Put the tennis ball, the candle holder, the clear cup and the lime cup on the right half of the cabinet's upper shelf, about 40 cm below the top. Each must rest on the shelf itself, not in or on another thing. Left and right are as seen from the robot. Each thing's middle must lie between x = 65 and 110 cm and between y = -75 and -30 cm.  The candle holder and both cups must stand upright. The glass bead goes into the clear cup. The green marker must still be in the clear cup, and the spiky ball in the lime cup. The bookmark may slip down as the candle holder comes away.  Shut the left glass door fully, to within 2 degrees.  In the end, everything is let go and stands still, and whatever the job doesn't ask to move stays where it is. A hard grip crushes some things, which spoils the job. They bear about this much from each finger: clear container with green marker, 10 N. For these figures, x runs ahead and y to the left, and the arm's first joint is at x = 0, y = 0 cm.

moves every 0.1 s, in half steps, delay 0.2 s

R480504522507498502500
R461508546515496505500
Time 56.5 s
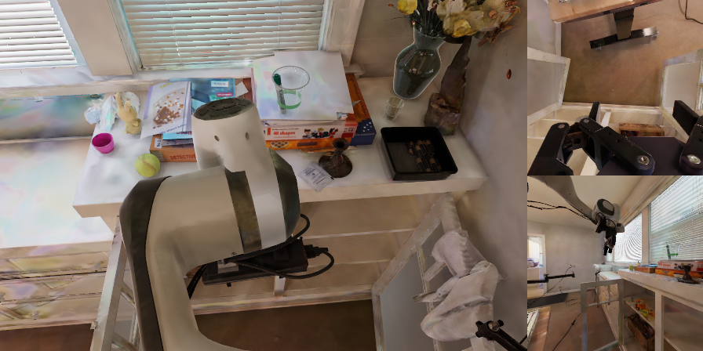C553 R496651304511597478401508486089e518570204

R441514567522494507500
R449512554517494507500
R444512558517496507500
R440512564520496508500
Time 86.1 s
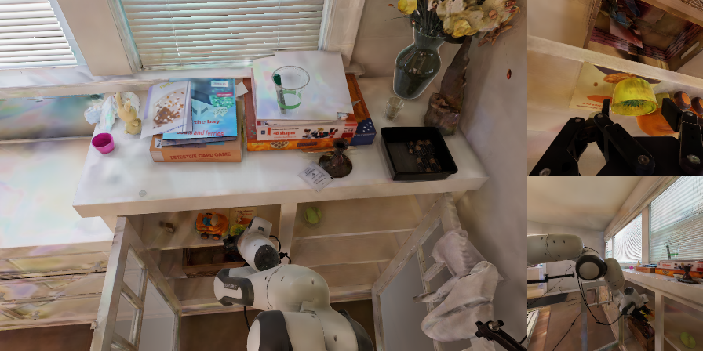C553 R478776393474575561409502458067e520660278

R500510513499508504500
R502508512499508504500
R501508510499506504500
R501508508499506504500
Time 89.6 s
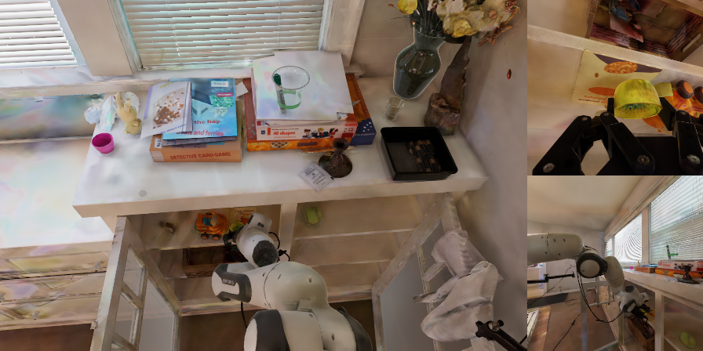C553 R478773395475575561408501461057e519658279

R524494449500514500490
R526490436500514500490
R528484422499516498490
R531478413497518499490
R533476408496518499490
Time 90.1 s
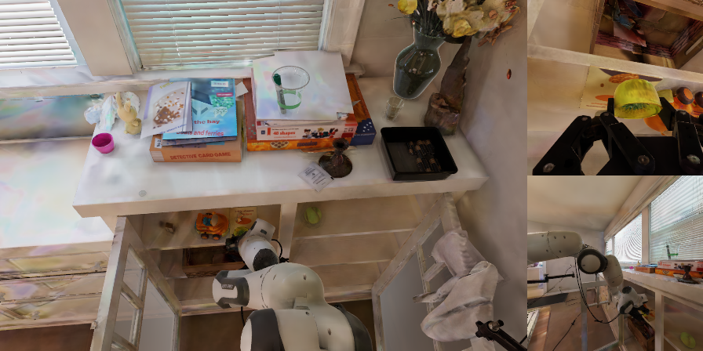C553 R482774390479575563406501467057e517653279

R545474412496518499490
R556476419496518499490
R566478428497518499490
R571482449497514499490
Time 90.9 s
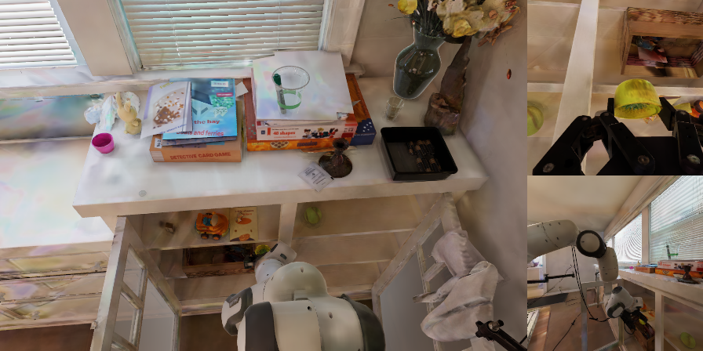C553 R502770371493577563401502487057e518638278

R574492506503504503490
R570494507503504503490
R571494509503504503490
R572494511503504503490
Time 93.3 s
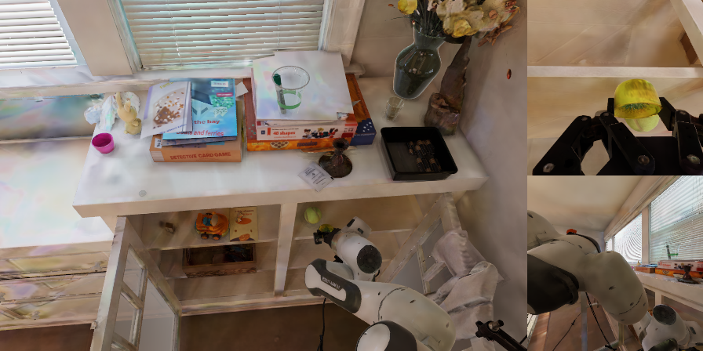C553 R556772394489577563401498484057e561660266

R532528536506496494490
R533528529504498494490
R534530524504498494490
R531530523504498494490
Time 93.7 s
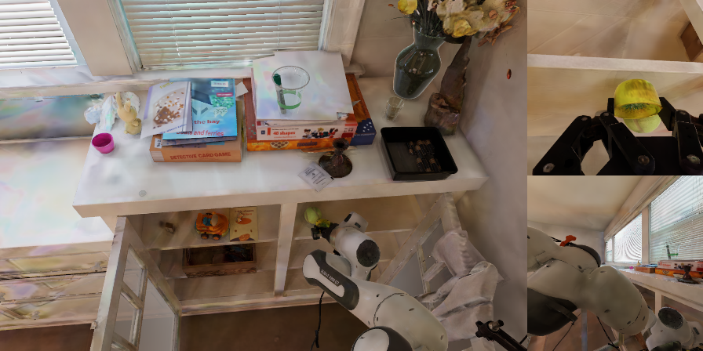C553 R555774399486576564402498481057e559668265

R531530521504498494490e465554502
R531528517504500494490e467544503
R531526510
R528522507
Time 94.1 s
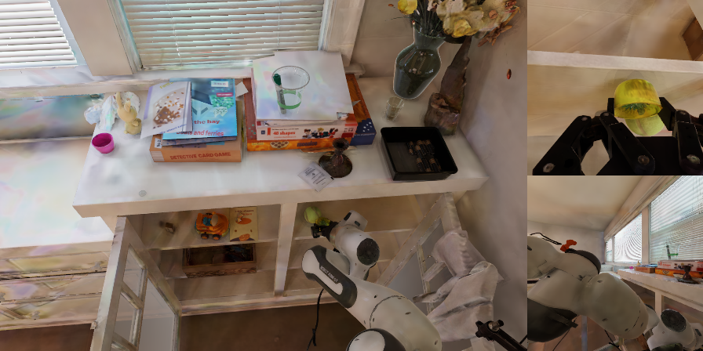C553 R555776402485575565402498479057e557673265

R529522503
R530522500
R530522500
R528518501
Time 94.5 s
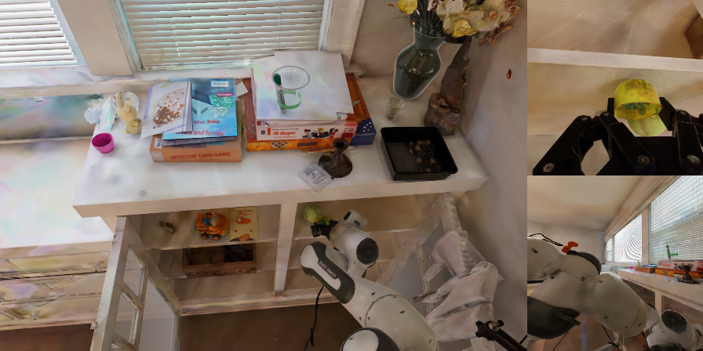C553 R555777403485574565402499479057e555675266

R523508505
R522506503
R521506499
R520506497
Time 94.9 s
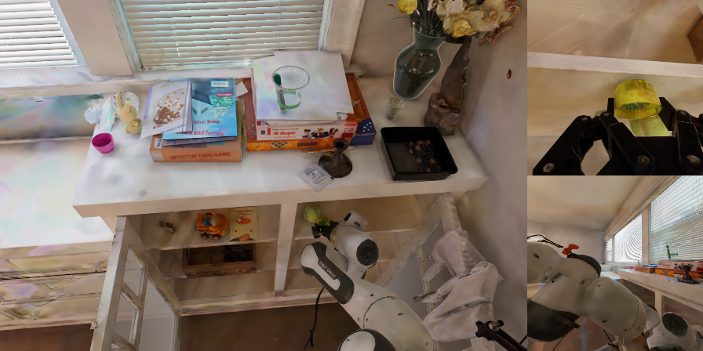C553 R556778403486574566402500479057e554677266

R518506496
R513506495
R509506495
R504506494
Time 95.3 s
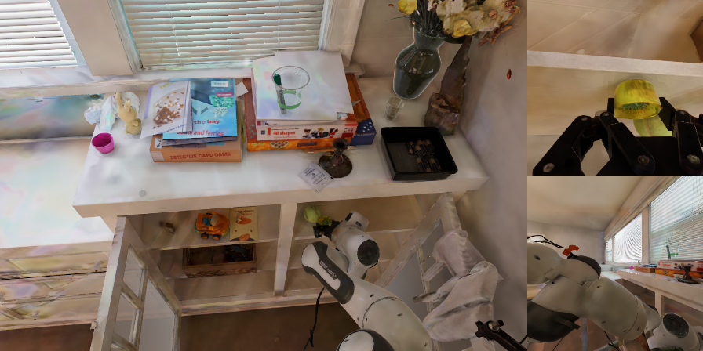C553 R558778404487574566402501480057e554677266

R502506495
R502506495
R502506495
R502506495
R502506493
R502506493
R500506494
R500506494
R500506494
R500506494498500501514
R500506494498500501511
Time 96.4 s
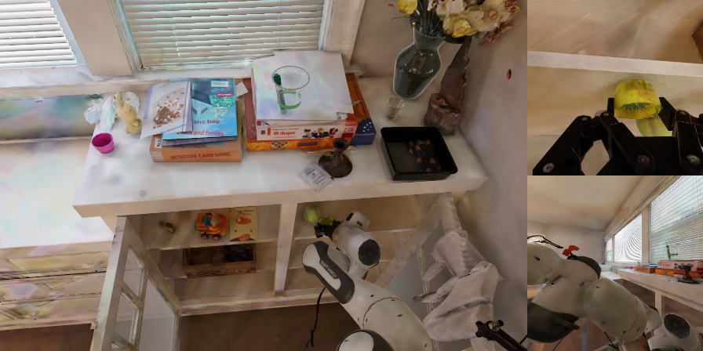C553 R559778404487574566402501480057e554678265

R502496487498500501511
R505482483500500500505
R504460482
R502442480
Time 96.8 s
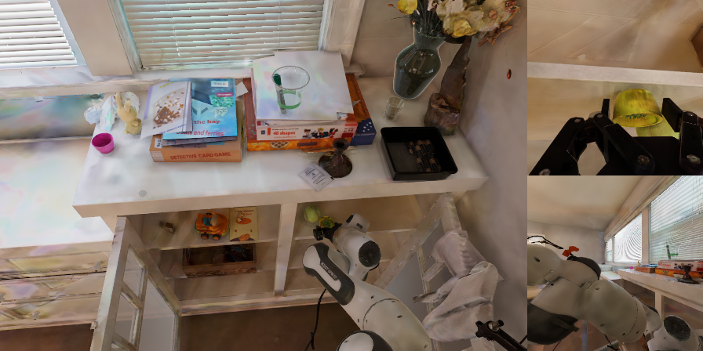C553 R559781402487575565402501480068e554678265

R501422466502504499500
R502408453501510502500e552354503
R508390427499522503500
R514378406495532504500
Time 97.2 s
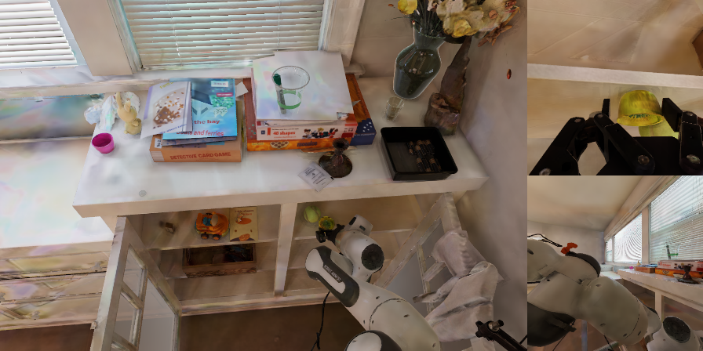C553 R561779400488575565402502480067e557673265

R515360387492540503500
R510382403492532503500
R508370396492532503500
R501354400494530502500
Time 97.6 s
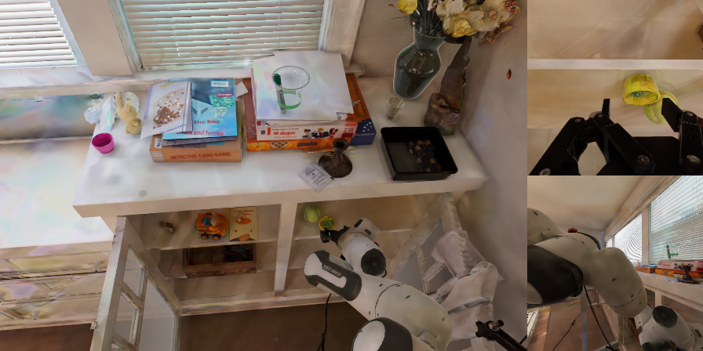C553 R565768392497575567400502493067e559654267

R494378417497524503500
R485360421497524503500
R476344432499520503500
R476370445501516502500
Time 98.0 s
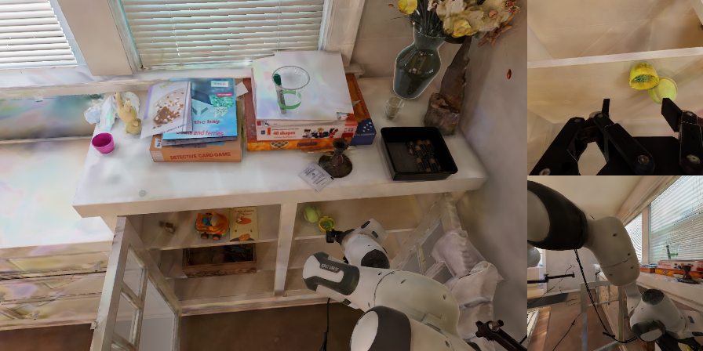C553 R567756384504576565400502504067e556635267

R468354450503512501500
R466344451503512501500
R463328449503512501500
R467362454503510501500
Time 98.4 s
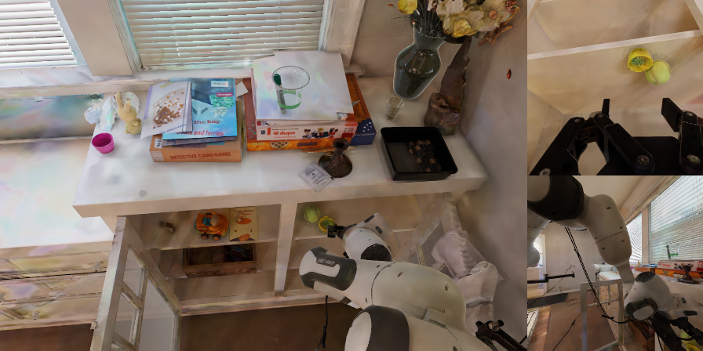C553 R566738379508576564401502511067e550617263

R463356449501510504500
R462354447499512504500
R462338447499512504500
R464368453499510503500
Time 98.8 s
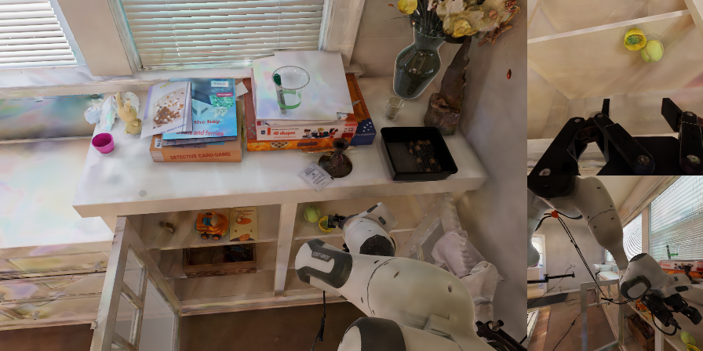C553 R564721378511575565401502514067e545605258

R460360453499510504500
R459356457501510504500
R458340466501510504500
R456328484503508503500
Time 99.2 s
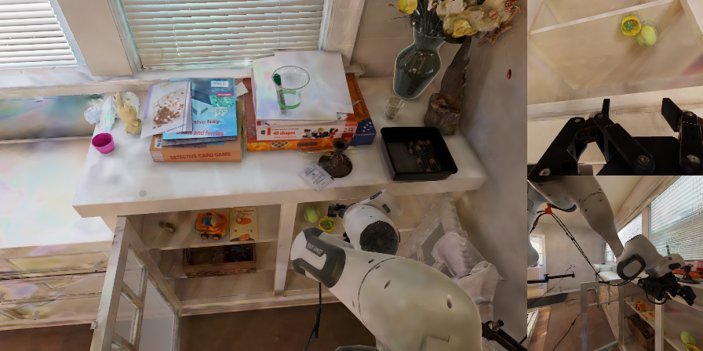C553 R561702375513575565402503517067e536591249

R451324498506506504500
R450332522506504506500
R455342541508502506500
R461352563508498504500
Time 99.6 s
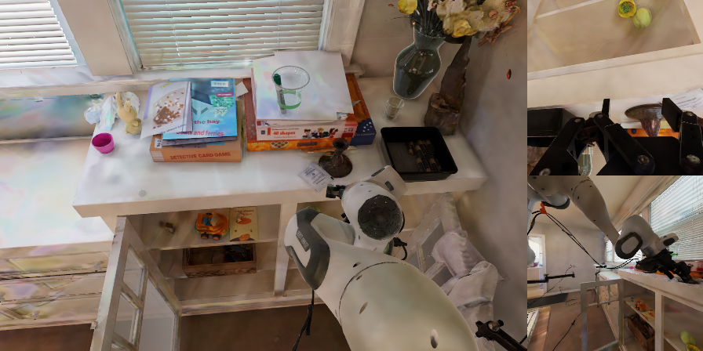C553 R557679376515574566402503519067e526582240

R465360576509498501500
R475402555507500502500
R484440533
R490476514
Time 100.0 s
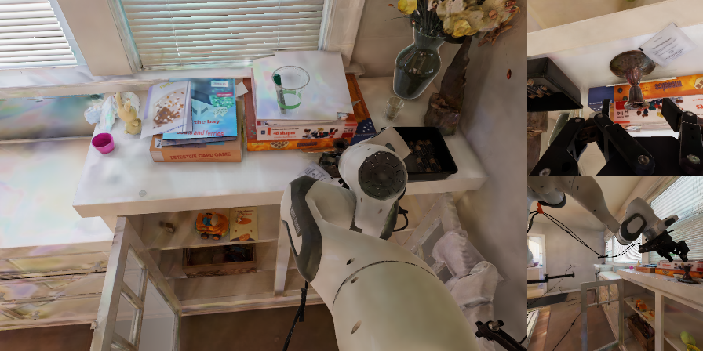C553 R551658385513572568401502517067e523580236

R493492505
R492494503
R490488501
R490486501
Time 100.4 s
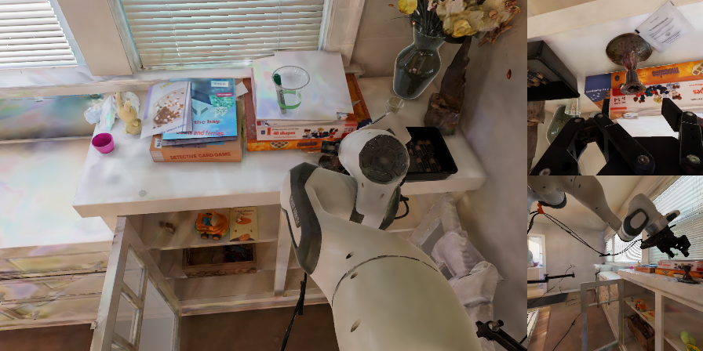C553 R551655388513571569401501516067e523580236

R494488500
R497492497
R501494496
R501496496
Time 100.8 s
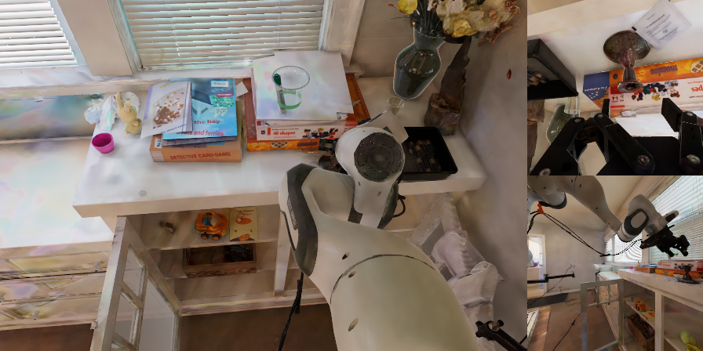C553 R550654389513571569402501517067e522580236

R500496494
R498496494
R498498494
R498500494
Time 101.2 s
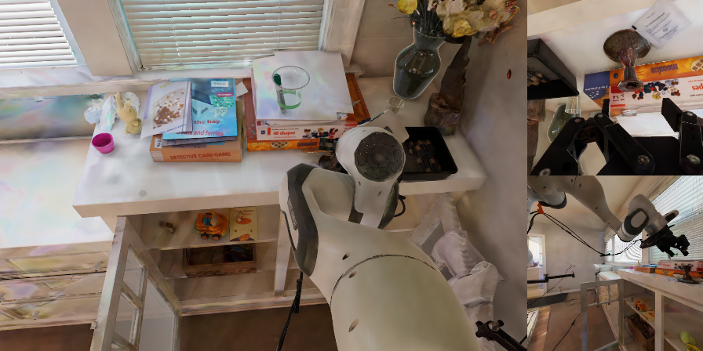C553 R550653389513571569402501518067e522580236

R498504494
R498504494
R499504496
hold
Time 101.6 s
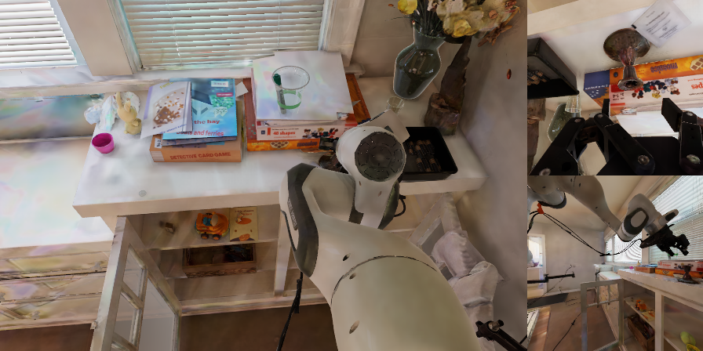C553 R550653389513571570402500518067e522580236

hold
hold
hold
hold
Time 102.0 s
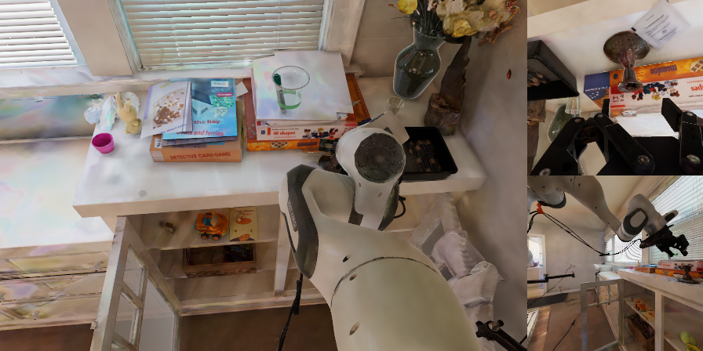C553 R550653388513571569402500518067e522580236

R503522520500498500494
R504542537500498500494
R506546540
R512552551
R514550559
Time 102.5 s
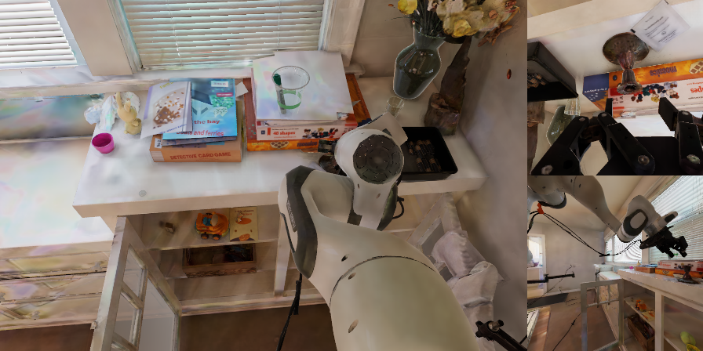C553 R549655388513571569402501518061e522580237

R517544560
R515534556
R514528552
R512522547
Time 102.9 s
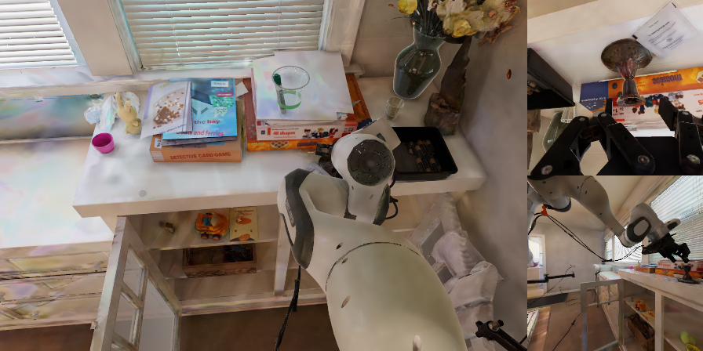C553 R550662392513571569402501518061e523584242

R511520543
R512520540
R511520538
R511520538
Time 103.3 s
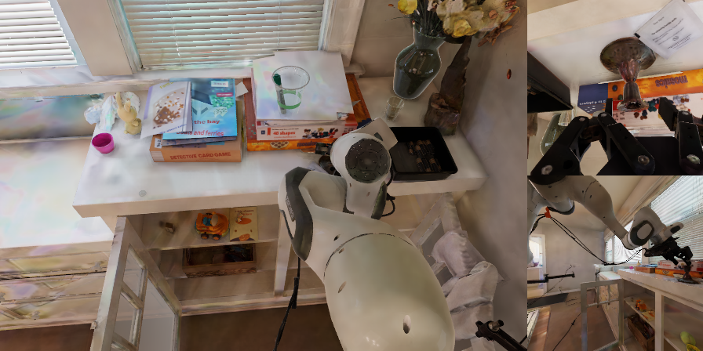C553 R550665396513571569402501518061e523586246

R511518538
R511514532
R510510528
R511508524
